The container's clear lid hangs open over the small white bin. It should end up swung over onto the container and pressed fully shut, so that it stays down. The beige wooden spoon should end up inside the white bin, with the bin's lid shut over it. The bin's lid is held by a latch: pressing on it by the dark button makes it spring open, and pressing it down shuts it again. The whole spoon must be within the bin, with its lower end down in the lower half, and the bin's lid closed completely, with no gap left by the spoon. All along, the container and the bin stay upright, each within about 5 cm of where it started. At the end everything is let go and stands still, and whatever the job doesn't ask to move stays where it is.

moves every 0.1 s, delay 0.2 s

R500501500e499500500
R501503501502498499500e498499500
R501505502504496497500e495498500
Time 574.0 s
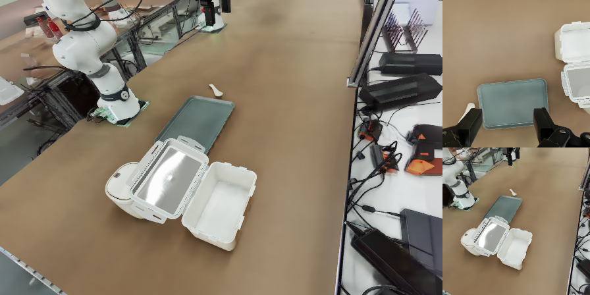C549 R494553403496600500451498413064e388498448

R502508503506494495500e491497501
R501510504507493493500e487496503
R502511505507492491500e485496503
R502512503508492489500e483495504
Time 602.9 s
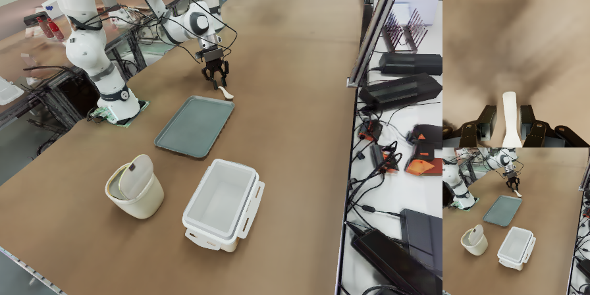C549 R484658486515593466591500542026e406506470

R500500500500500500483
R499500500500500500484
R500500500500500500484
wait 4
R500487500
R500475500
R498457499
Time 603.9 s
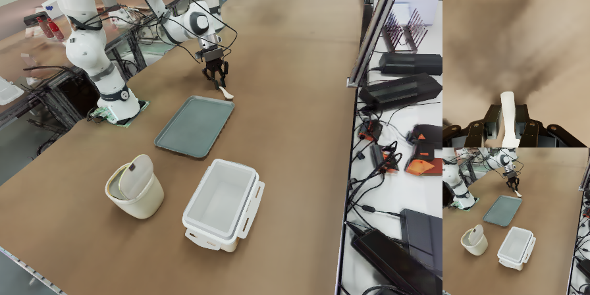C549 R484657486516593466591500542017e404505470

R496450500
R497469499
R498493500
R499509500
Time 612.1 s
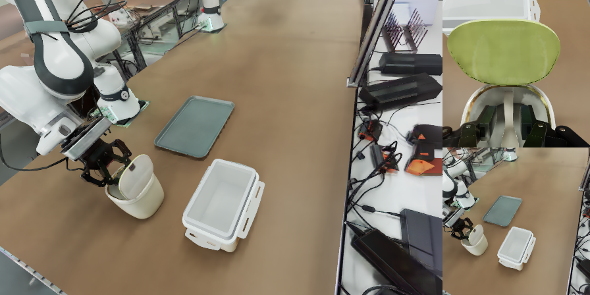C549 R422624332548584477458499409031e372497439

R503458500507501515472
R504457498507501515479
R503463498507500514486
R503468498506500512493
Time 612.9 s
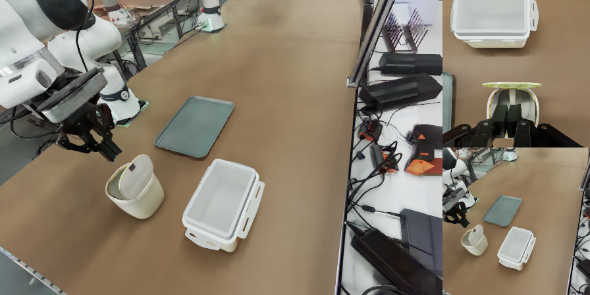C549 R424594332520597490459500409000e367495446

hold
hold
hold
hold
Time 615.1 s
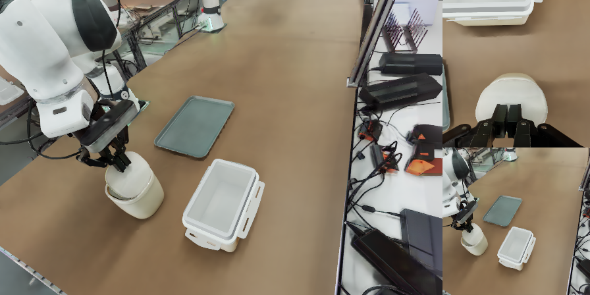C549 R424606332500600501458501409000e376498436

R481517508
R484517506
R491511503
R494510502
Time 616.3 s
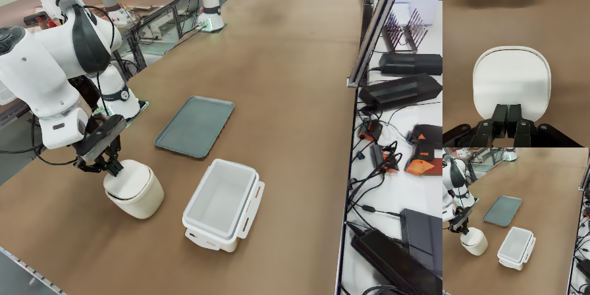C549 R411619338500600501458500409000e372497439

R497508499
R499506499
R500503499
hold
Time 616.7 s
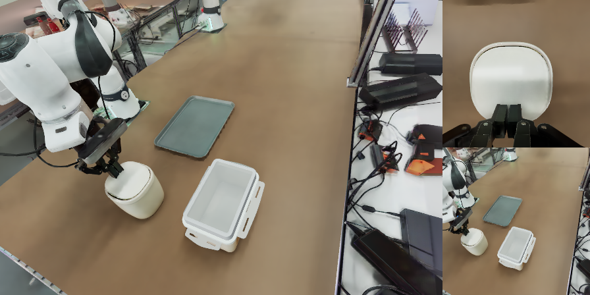C549 R410621339500600500458500409000e373497438

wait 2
R500504499
R499507499
R499507499
R500506500
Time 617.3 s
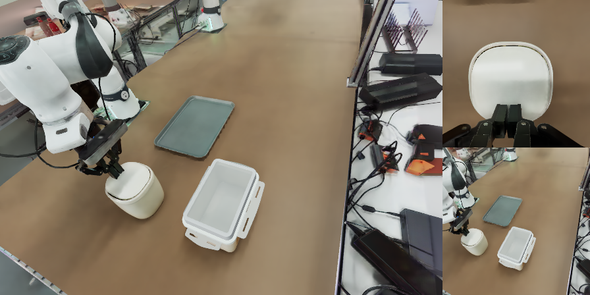C549 R410623338500600500458500409000e373497438

R500506500
R500506500
R499507500
R499507500
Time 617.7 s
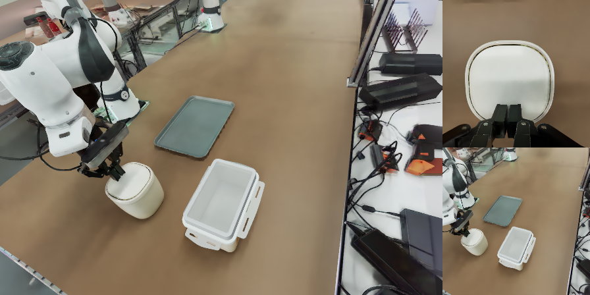C549 R410625338500600500458500409000e374498437

R499508500
R500500500
hold
hold
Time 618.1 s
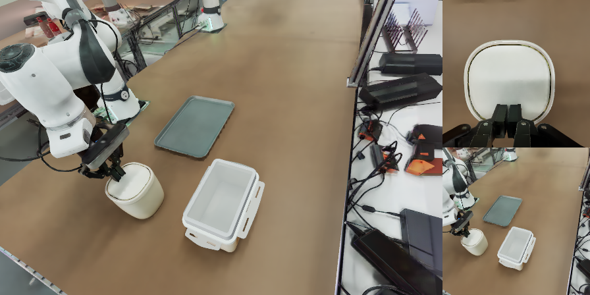C549 R410625338500600500458500409000e374498436

hold
R500490500
R500480500
R495462503500500500540
R490452506500500500540
R482448508500500500540
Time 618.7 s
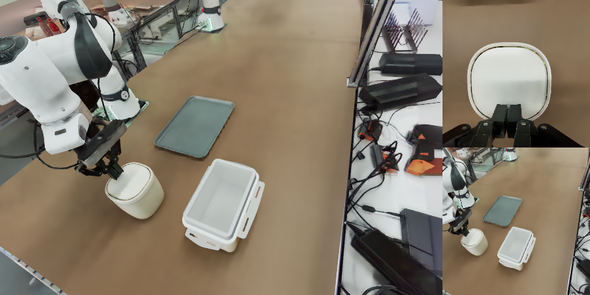C549 R410620338500600500458500409001e372497439

R478450509500500501540
R486473506500500501540
R497493503500500500540
R502506500500500500536
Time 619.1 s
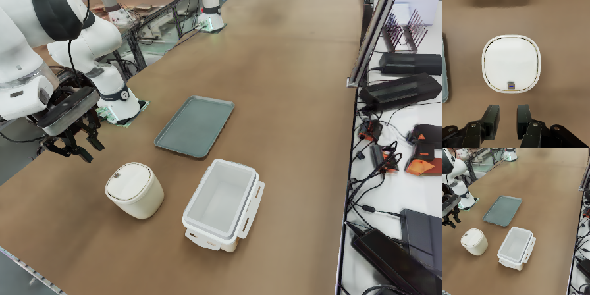C549 R403599341500600500458500409025e365495449

R501502499500500500529
R500497500500500500523
R500498500500500500516
R500500500500500500510
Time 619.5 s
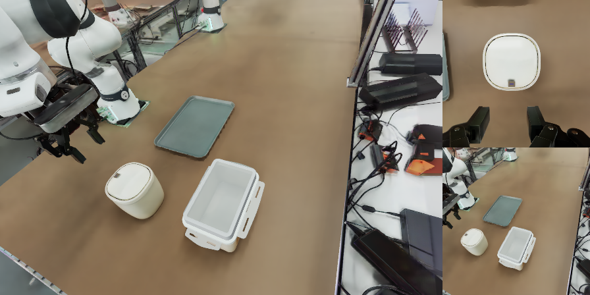C549 R403600341500600500458500409051e364494450

hold
hold
hold
hold
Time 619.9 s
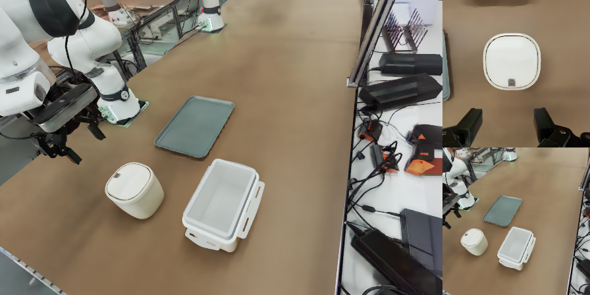C549 R403599341500600500458500409064e364494450

hold
hold
hold
hold
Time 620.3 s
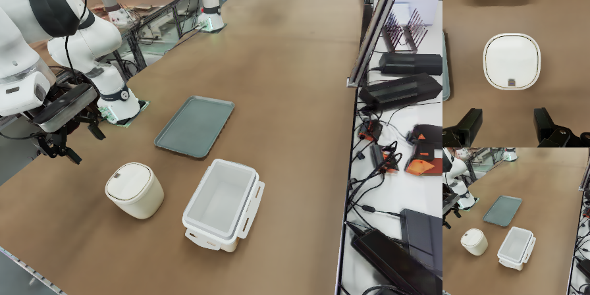C549 R403599341500600500458500409064e364494450

hold
hold
hold
hold
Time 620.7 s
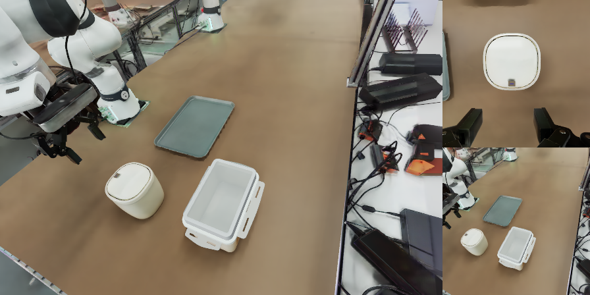C549 R403599341500600500458500409064e364494450

hold
hold
hold
hold
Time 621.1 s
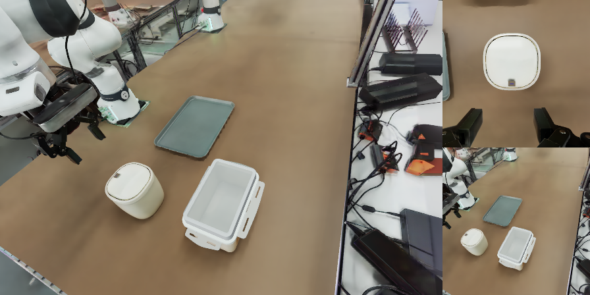C549 R403599341500600500458500409064e364494450

done
